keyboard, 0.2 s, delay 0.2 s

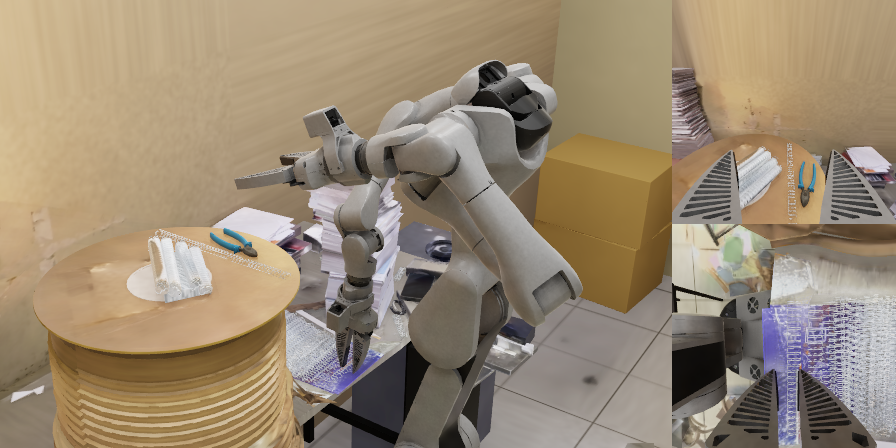R 34 1231 1800, -7 100 5, -81 -9 58, 27. L -135 617 1527, -77 33 55, 57 -2 82, 119. Camera 1255, 0 43 90, 100 0 0

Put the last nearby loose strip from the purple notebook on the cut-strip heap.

R> a5 w3
